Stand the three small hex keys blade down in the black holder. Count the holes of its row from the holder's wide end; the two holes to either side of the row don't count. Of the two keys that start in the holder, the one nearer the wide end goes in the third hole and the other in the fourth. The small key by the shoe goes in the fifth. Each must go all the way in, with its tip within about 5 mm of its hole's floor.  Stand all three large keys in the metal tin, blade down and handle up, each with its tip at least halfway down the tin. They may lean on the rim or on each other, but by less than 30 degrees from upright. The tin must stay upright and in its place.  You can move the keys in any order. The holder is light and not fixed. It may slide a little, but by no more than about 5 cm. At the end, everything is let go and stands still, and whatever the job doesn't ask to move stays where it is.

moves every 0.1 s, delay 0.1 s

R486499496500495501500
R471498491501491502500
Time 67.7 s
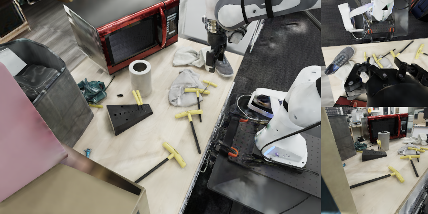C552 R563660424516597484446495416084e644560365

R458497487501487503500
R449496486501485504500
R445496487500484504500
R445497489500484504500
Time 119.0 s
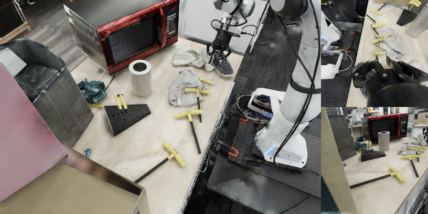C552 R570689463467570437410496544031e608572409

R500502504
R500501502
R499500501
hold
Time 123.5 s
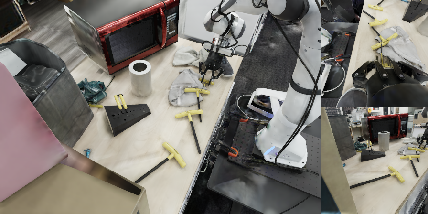C552 R561705445467570437411499546031e604572406

R500498500500500501470
R500498500500500500473
R500498500500500500482
R500498500500500500491
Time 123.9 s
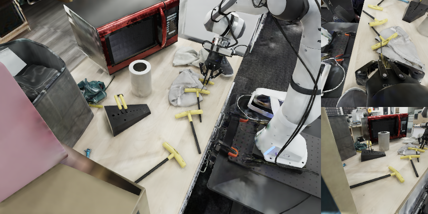C552 R561705445467570437411499546006e604571406

R500499500500500500495
R500499500499500500495
R500499499499500500495
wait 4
R500485499
R500470499
R501471500
R502477500
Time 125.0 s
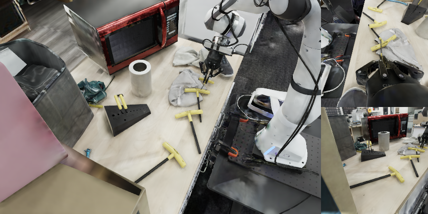C552 R560700445465569437411497546006e606570405

R504487500
R505495498
R506499497499499497495
R506500497499499497495
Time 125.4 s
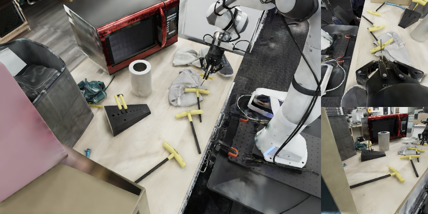C552 R560697445465570437411497546006e608569403

R504499498
R502499499
hold
hold
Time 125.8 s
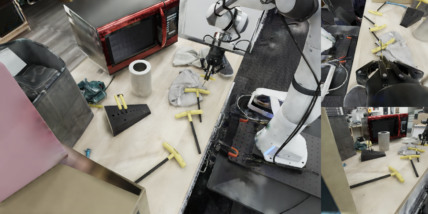C552 R561697444466570437411499546006e608569403

hold
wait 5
R495479498502498502495
R491458496505495504495
R476450488512488511495
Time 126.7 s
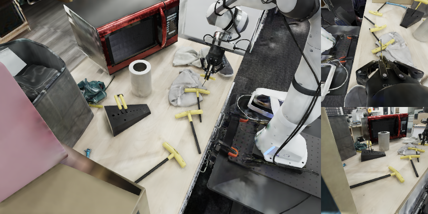C552 R560694444467570437410498544006e610567400

R463451482519482517495
R455459474523477522495
R452470470527474524495
R453477470528473525495
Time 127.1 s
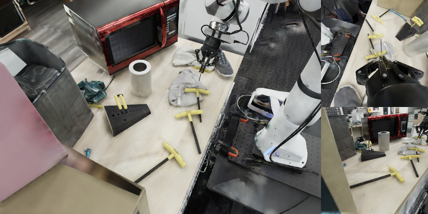C552 R548679439466575443406475523006e617562390

R453479472528473526495
R452479474528473527495
R451479475528473528495
R450481476528473528495
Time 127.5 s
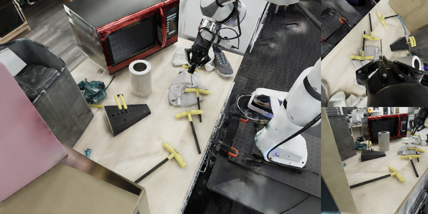C552 R533672430462580453413452487006e624560381

R450483476528473528495
R450487477528474528495
R450491477528474528495
R450496478528474527495
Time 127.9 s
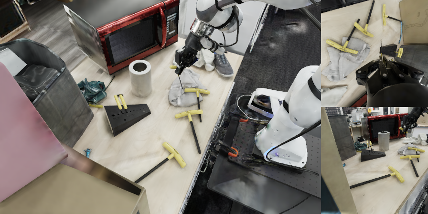C552 R518666422452579462437439452006e628559376

R450500478528473526495
R450506479529473526495
R450510481529474526495
R449516483529474525495
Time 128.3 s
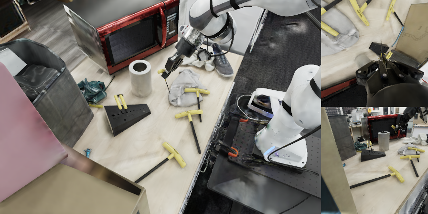C552 R503663412441573467471442424006e626559375

R448520484530474524495
R446520486531474524495
R442520487531475524495
R441520487531475524495
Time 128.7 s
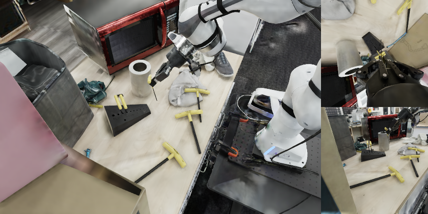C552 R492666404432566467503458409006e619560376

R440521487531475524495
R447530491526481519495
R453539494520486514495
R463539498514491509495
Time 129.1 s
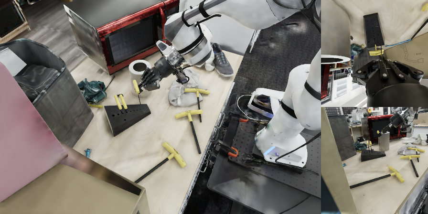C552 R476670397425557466533488406006e606562377

R471536500510494506495
R479526503507496504495
R485516505505498503495
R489510505504499503495
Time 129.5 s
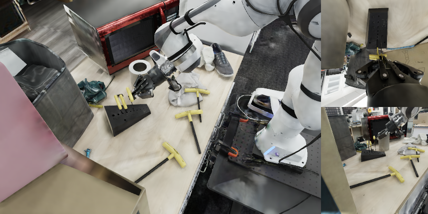C552 R471677396425557465539494408006e598565378

R492507505503500502495
R493507505503500502495
R494508505503501502495
R495508505
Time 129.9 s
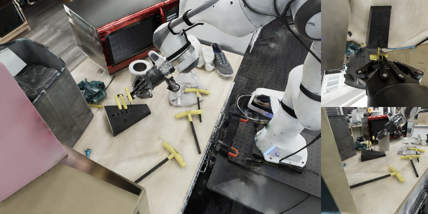C552 R470677396424556466539496408006e596566379

R497508504
R498505504
R499502503
R500499502
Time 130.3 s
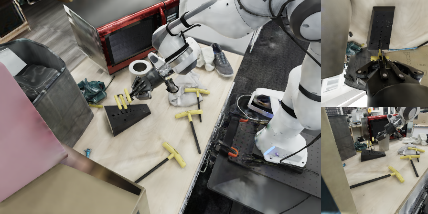C552 R469679397424556466539498408006e595567379

R501498501
R501499501
R502499500
R502499500
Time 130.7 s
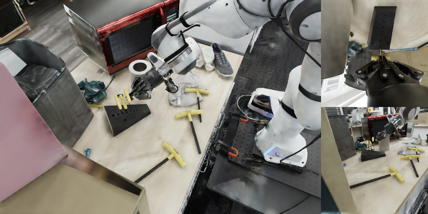C552 R469679398424556467539498408006e594567379

R502498500
R502498499
R502498499
R502498499
R502498499
R500501498
R499504497
R499505497
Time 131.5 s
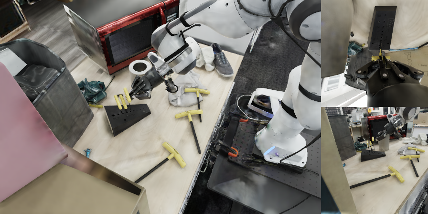C552 R469679398424556467538498408006e594567379

R499505498
R500505499
R500505499
R500505499
R500505499
R500505499
R500505499
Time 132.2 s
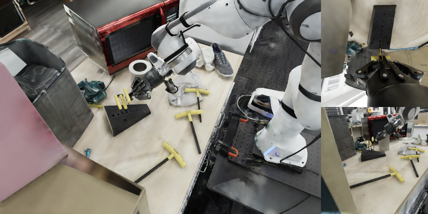C552 R468679397424556467538498408006e594567379

R500504499
R499502500
hold
hold
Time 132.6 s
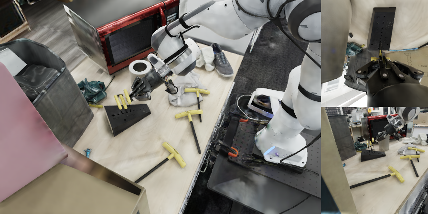C552 R469681397424556467538498408006e594567379

R498499500
hold
R499499501
R499499501
R499499501
R499499501
hold
R500503501
R500506501
R500508501
R500508501
R500506501
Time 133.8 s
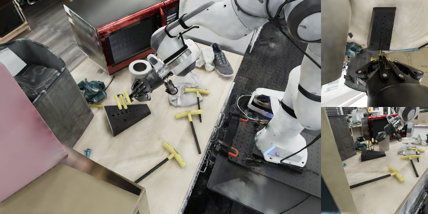C552 R469682397424556467538498408006e593568379

R499503501
hold
hold
hold
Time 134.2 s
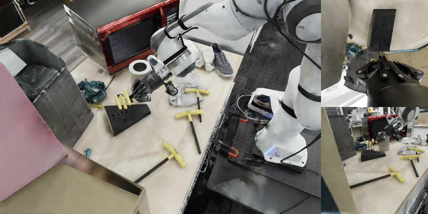C552 R468682397424556467538498408006e592568379

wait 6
R500503499
R500507499
R501510499
R500511499
R500511499499499500495
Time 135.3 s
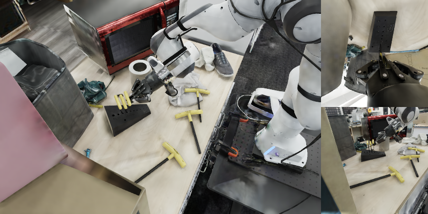C552 R469685397424556468538499408006e591569380

R500510499
R499508500
R499505500
hold
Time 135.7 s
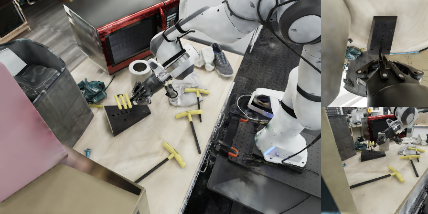C552 R469688397424557467538498408006e590570380

hold
hold
hold
hold
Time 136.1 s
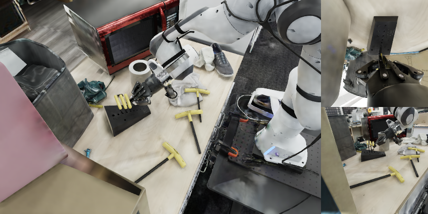C552 R468688397424556467539498408006e589570380

hold
hold
R501500500500500499520
R501500500500500499520
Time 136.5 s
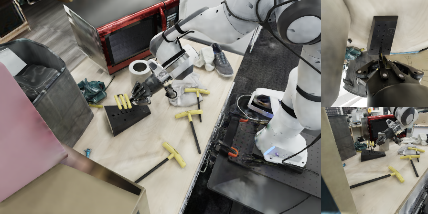C552 R468688397424556467539498408008e589570380

R501500500500500499518
R501500500500500499509
hold
hold
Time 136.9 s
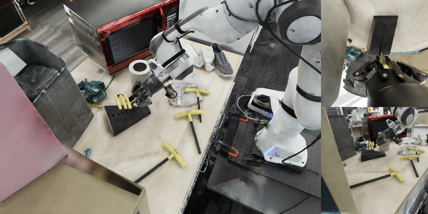C552 R468688397424556467539498408026e589570380

hold
hold
hold
hold
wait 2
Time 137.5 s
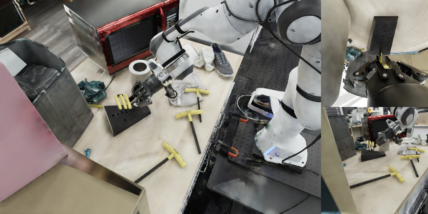C552 R468688397424556467539498408026e589570380

R514491506
R528483512
R544474517499502498500
R556467518497504497500
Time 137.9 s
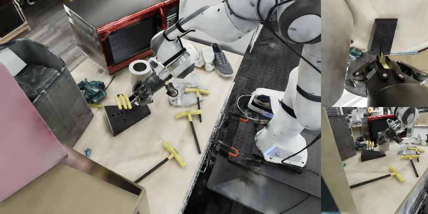C552 R472686400425558467539497408026e593568380

R559465509492511488500
R555467499488516481500
R542474492490515482500
R536478487489516481520
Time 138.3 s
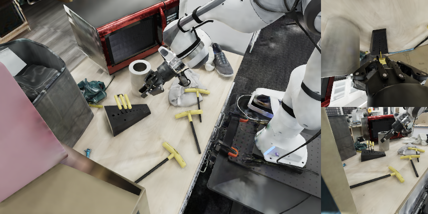C552 R485678405431566470526485405026e605563378

R529486487491514484520
R530489489490515482517
R526492491492514484508
R528491491491516482500
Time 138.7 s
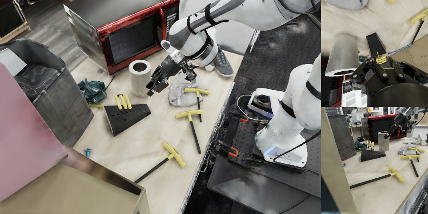C552 R491673403438573472511473404046e614560376

R526492492492514484500
R529489491490516481500
R527492493491513485500
R533492491488517479500
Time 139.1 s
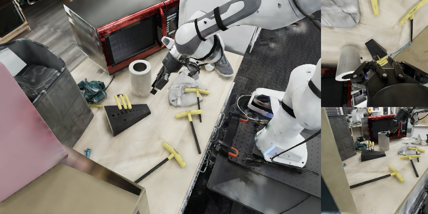C552 R496670402449582475489465407045e621559374

R539493490485521474500
R544497488482525469500
R545498488481527467500
R543504489481527466500
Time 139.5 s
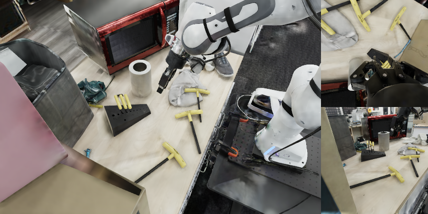C552 R507669400467590472458459419045e625559372

R541510490481527466500
R539518490480527465500
R537525489480527465500
R536530490480526464500
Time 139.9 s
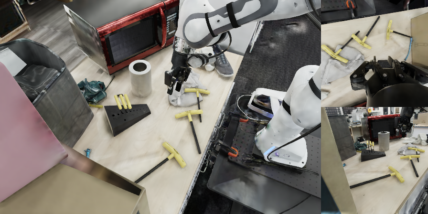C552 R520672398487591462425466443045e623559373

R535533490480526464500
R534534490479526464500
R534534490479526464500
R527540488482522470500
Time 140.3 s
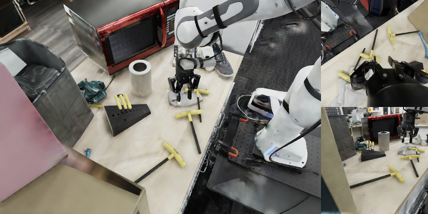C552 R531682395506584447405488471045e614561379

R520544484485517477500
R510544480489511486500
R504542477491506492500
R500536479494504496500
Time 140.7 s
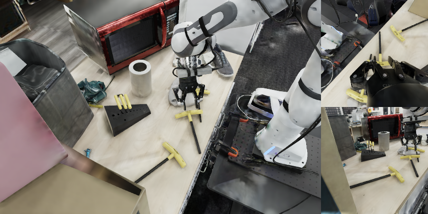C552 R537695393514577437401504484045e604564385

R498532481496503499500
R497525482497502500500
R498519484497501501500
R498512487497501502500
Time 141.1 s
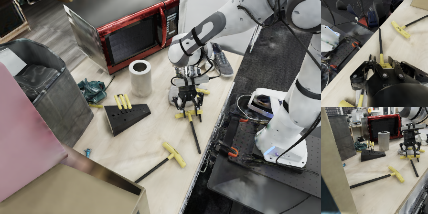C552 R537703390515576436401507486045e599567388

R498507489498500503500
R498503490498500503500
R499502491498500503500
R499502491497500503500
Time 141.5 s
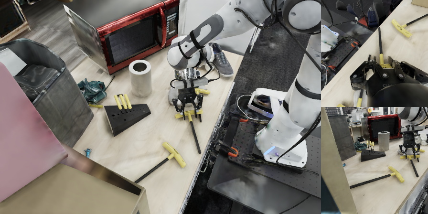C552 R537704390515576436401507486045e597567388

R500502491497500503500
R500502493
R501502495
R500501497
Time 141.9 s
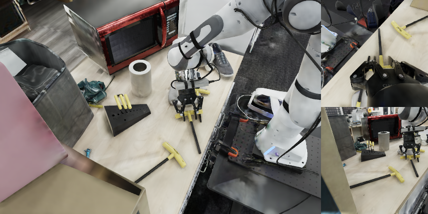C552 R537705388513575435401505486045e597567388

hold
hold
hold
hold
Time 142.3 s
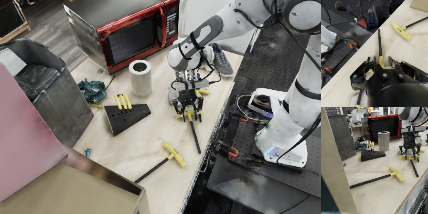C552 R537705387513574434401504486045e597567388

hold
hold
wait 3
R500499501500500500460
R500499501500500500460
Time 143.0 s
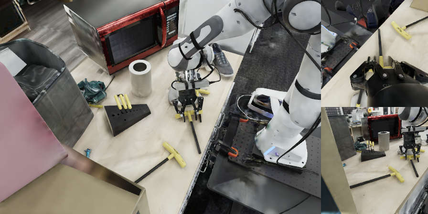C552 R537705387513574434401504486042e597567388

R500499501500500500460
R500499500500500500468
R500499500500500500477
R500499500500500500485
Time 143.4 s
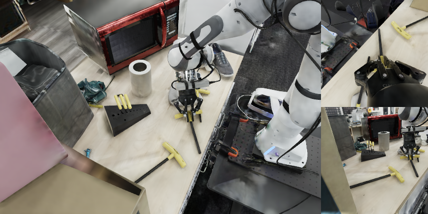C552 R537705387513574434401504486016e598567387

R500499500500500500486
R500499500500500500486
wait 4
R500476500
R500453500
R498432502502500500490
R499418504504500499490
R497414508509499500490
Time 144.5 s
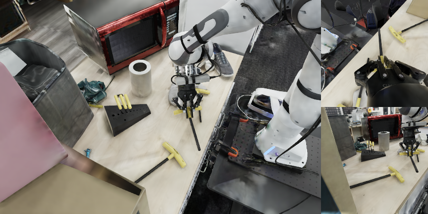C552 R535692388511575435401502485016e605564384

R495416511513499501490
R490420515518498502490
R486425517522498503490
R483428519524497503490
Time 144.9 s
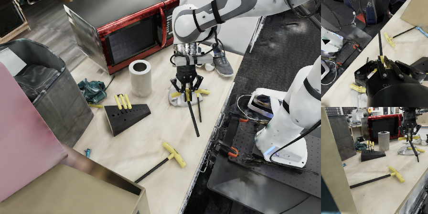C552 R530669393507585447401498483016e619560376

R481430520526497504490
R478435522526497504490
R476439525526498504490
R473446527526498504490
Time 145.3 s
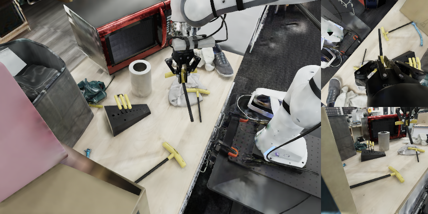C552 R523649399502596471403495478016e627559371

R470452530526499505490
R466458532527499505490
R462462533527499506490
R461467533526498507490
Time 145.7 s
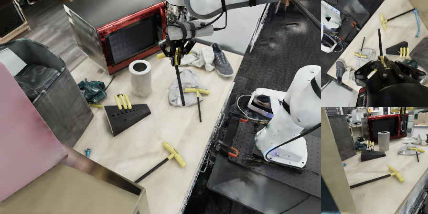C552 R515635408497600496404496473015e629559368

R460471532525498507490
R467480526519499505490
R465484527519499505490
R462485530520499506490
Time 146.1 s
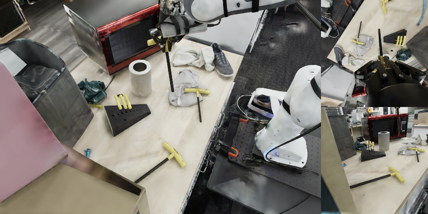C552 R507627415490598517405496469015e628559368

R467487526517500505490
R464487527518500505490
R461486530520499506490
R466488527517499506490
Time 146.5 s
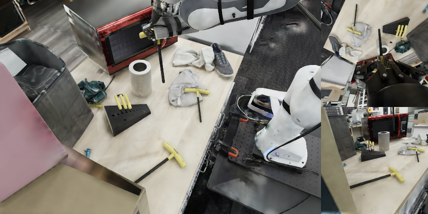C552 R499624422484593534406497466015e625559369

R465489527517499506490
R466489527517499506490
R466489526517499506490
R472492519512499505490
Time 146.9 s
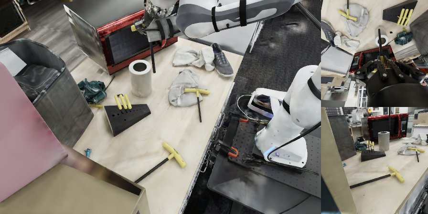C552 R491621429479585549407498463015e621559370

R475492516511499504490
R477492515510500504490
R478491515510500504490
R479492513508500504490
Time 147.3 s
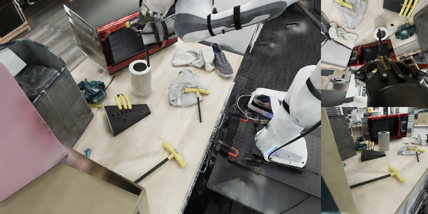C552 R487620432477580555407499462015e619559371

R480493512507499504490
R481493512507499504490
R482494511507499503490
R482494511507500503490
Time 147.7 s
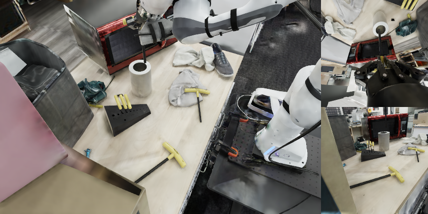C552 R484619435474576560408500461015e617560371

R483494509506500503490
R485495507504500503490
R487496506503500503490
R488496505502500502490
